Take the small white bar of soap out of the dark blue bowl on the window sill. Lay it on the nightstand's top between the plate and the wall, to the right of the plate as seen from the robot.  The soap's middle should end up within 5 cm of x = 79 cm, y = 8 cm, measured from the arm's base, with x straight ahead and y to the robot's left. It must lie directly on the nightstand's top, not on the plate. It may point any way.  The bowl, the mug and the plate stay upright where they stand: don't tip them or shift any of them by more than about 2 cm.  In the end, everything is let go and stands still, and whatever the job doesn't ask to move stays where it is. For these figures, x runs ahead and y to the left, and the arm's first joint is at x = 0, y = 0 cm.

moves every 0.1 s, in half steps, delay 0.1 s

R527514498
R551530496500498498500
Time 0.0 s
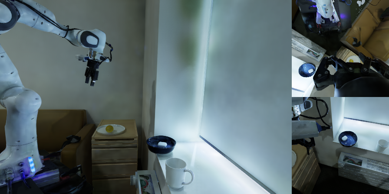C508 R410518500476597502435483574088e357447402

R559532495
R576540492503496494500
R584544491505492493500
R591546490506492491500
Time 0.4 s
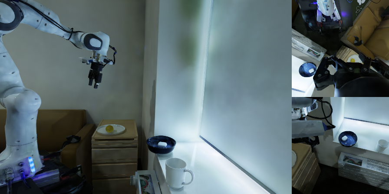C508 R418523499476597503435482574088e359447404

R595548489506490489500
R597550487506488487500
R595550489508486485500
R595550489508486485500
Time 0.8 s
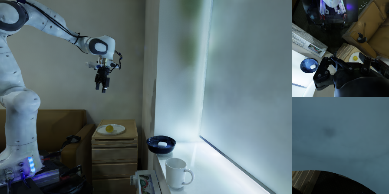C508 R431530498481598506431483571088e362446408

R595550489508486485500
R593550486508486485500
R595550487506486485500
R595552487506486485500
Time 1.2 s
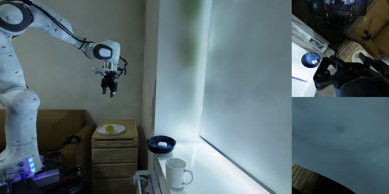C508 R443537497486599510427484566088e366446411

R595550489506486485500
R595552489506484485500
R595552489508484485500
R593552488508486485500
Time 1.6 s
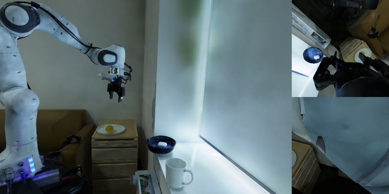C508 R456545496492599513422486562088e371446415

R593552490508486485500
R590552492508486487500
R590550496510486487500
R591550498510486487495
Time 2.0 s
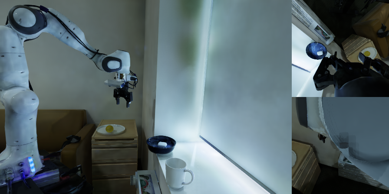C508 R468553494498599516418490557088e377447420

R595550499512486488495
R597548499510488487495
R599548499510488487500
R601548500510488485500
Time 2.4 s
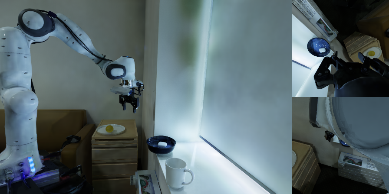C508 R480561492503598521415492552083e383449425

R601548502510486485500
R603550502510486485500
R603552500508486485500
R603552500508486485500
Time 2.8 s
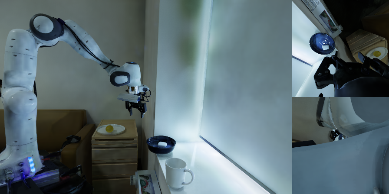C508 R492569491508596526412494547083e391453431

R603554502508486485500
R603554504510486485500
R602554506510488485500
R602556506510488485500
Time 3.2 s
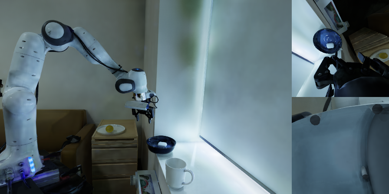C508 R504577489512595530410498542083e399458436

R602558508508488487500
R602558508508490487500
R600556510508492489500
R592552508506494491500
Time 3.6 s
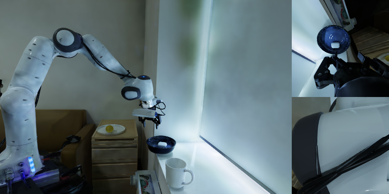C508 R515586488515593533408500539083e409465440

R584546509505494493500
R573536511505496493500
R563528514505496495500
R555520513505496495500
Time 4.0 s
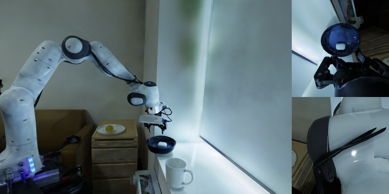C508 R523593487515593534408502538083e416471442

R546514513505496495500
R541510512505496497500
R535510510505496497500
R533508509505496497500
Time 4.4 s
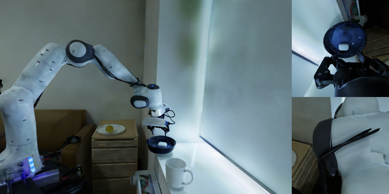C508 R528596488516593534408503538083e419475443

R529508509505496497500
R527506510504496499500
R525504510504496499500
R522500512504496499500
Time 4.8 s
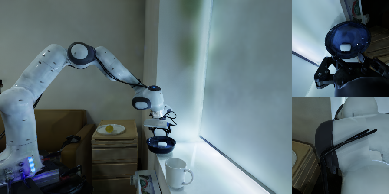C508 R530598487517593533407503538083e421477443

R519498511504496499500
R515496510504496499500
R513494510504496499500
R511494508504496499500
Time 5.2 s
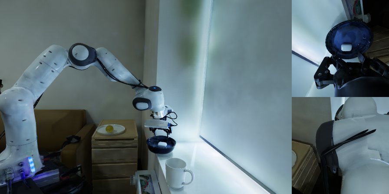C508 R530598488517593533407503538083e422478443

R511494508504496499500
R509496507
R507498505
R503500505
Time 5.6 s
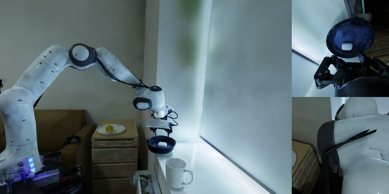C508 R532597488517592535407503537083e422478443

hold
hold
hold
hold
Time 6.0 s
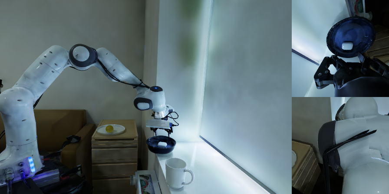C508 R532597489517592536407503536083e423479443

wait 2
R497528506502500502500
R494558511502498502500
R496558512
R502574512502498502500
R512580514
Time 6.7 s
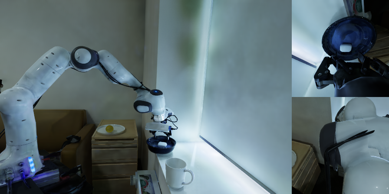C508 R530605491513592537406500535083e425483443

R516562513
R519550509
R519536507499502494500
R517524505499502494500
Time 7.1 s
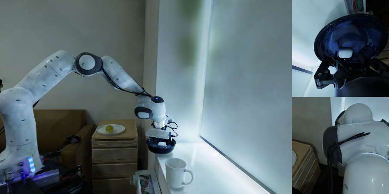C508 R530614492512592538406498534083e428488444

R515518504499502494500
R514512502499502494500
R514508500499502494500
R512506500499502494500
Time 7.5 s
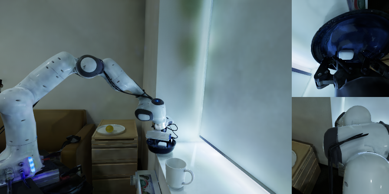C508 R530616493512592538406498534083e429490445

R512504498499502494500
R512502498499502494460
R510502498499502494460
R508502499499500496460
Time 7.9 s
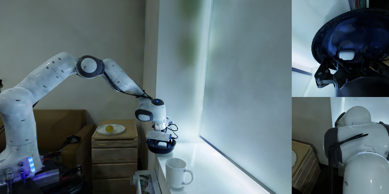C508 R531616493513592538406500535069e429490445

R504502499498500498460
R501488496498500500460
R499474494498500500460
R494442487498500500460
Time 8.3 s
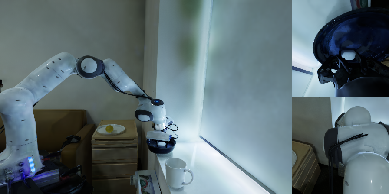C508 R532616493514592538406501535060e429490445

R489412482
R470388473
R447376463
R431396461497500508490
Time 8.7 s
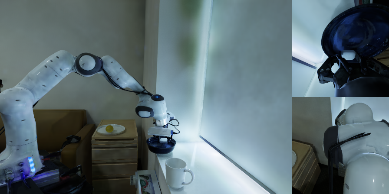C508 R535605493518590539406504535060e427485443

R423418462494500509490
R430450469494500511490
R441474475494500511490
R451488478494500509490
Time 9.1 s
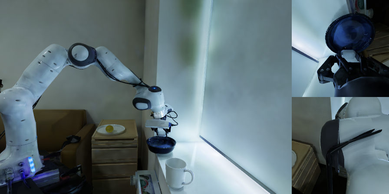C508 R530595490518590540406503535060e422477441

R458492481493500509490
R462492482494500509490
R466488485495500507490
R472486487495500507490
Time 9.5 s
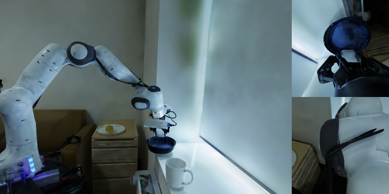C508 R528596489516591538406502534060e421475440

R479486491
R488492496
R494498499
R500504500
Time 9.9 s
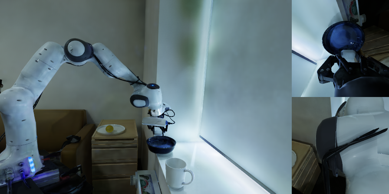C508 R525593488514592537406500534060e419473440

R504506501
R506506501
R508504501
R508504501
R508504501
R508504501
R508504503
R508504503
R481502515
R453500529
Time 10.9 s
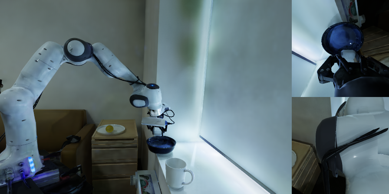C508 R524594488514592537406500534060e418473441

R448498532
R429494539
R417488542
R406482544500504498490
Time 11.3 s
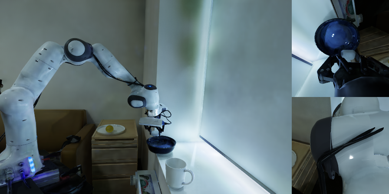C508 R518596493512593536406500533060e416472442

R399480547498504498490
R397480549498504500490
R399482549496504499490
R403484550494504499490
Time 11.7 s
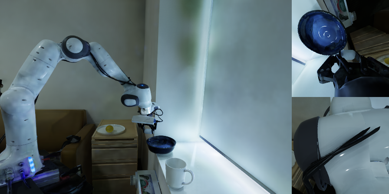C508 R505595502511593535406499533060e410468445

R409486551494504499490
R413488551494502499490
R419490554494502501490
R425490555494502501490
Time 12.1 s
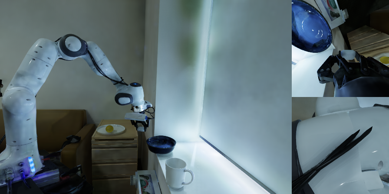C508 R493595513509594532406498533060e405466448

R430492556494504499490
R438494561494504499490
R441496566494502499490
R449498569494502499490
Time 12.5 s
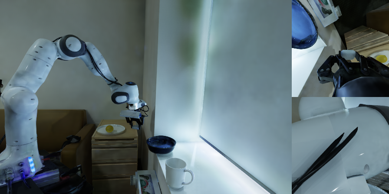C508 R483596524508596529406497534060e401466452

R458502574494502499490
R467506582494502501490
R474512587494502501490
R481516592493502503490
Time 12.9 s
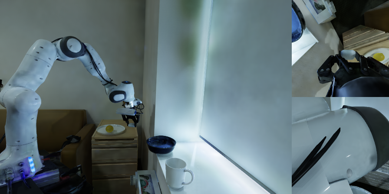C508 R476595535507596526406498534060e398468457

R489520595491502503490
R493520596491502503490
R497522599491502503490
R496526601493502503490
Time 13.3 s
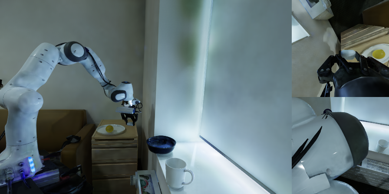C508 R473598548506597522406498534060e397473465

R498528601493500503490
R498536601493500503490
R500540601493500503490
R501544599493502503490
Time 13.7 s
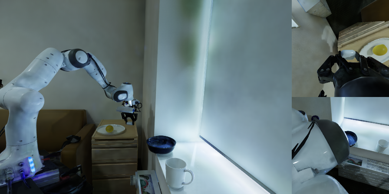C508 R470602563504598519406497534060e398483473

R501554595
R502564591
R503570585
R503576571
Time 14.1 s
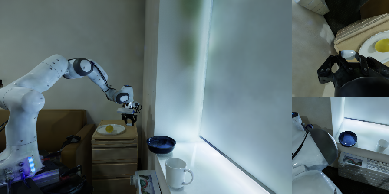C508 R469609573503598517406497535060e399494479

R505576557
R505570545
R507558535
R504542529
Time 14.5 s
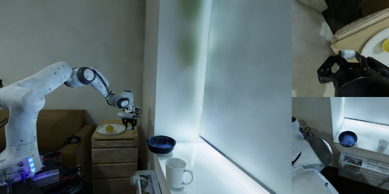C508 R469620579504599516406498535060e400505483

R504532525
R503524519
R504520515
R502520510
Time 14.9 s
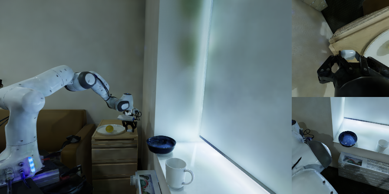C508 R469625581505599516406499535060e401510484

R502516510
R503516509
R505516509
R505516509
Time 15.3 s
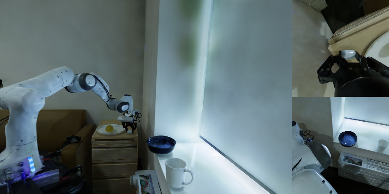C508 R469627581504599516406499534060e401512485

R505510509
R505506509
R502502510
R502500510
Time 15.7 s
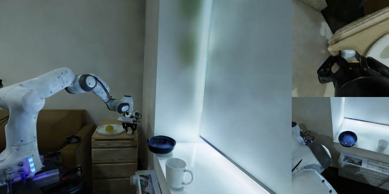C508 R469629581505599516406499534060e401514485

R502500510
R501500508
R501502504
hold
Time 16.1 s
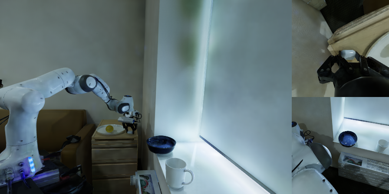C508 R470628582504598517406498535060e402514485

hold
hold
hold
hold
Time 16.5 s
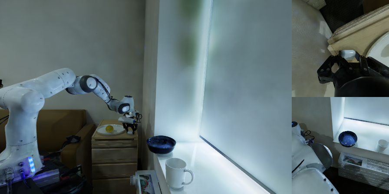C508 R470629582503598518406497535060e403515485

R498498500500498500516
R498496498500498500516
R498496500500498500516
R498494498498498500510
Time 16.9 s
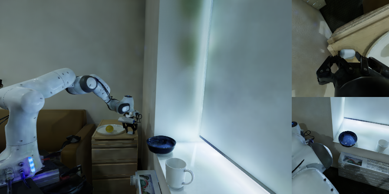C508 R470629582504598518406497535076e403515485

R499478496
R497460493
R496424489
R495390483
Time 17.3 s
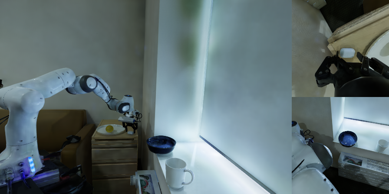C508 R470626583504598518406497534076e402513484

R492378476
R489380468
R486414463
R486448461
